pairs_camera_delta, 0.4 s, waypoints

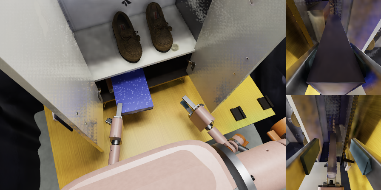R 200 28 997, -61 -72 32, 0 41 91, 50. L -106 59 966, 6 -90 43, 5 -42 -90, 37. Camera 1108, 0 -40 -91

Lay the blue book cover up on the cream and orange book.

R: position x=+0 y=+0 z=+0 rotation rx=-0.1 ry=-0.1 rz=+0.0 grip=+1 | L: position x=-18 y=-67 z=+25 rotation rx=+0.4 ry=-1.8 rz=-8.3 grip=-37
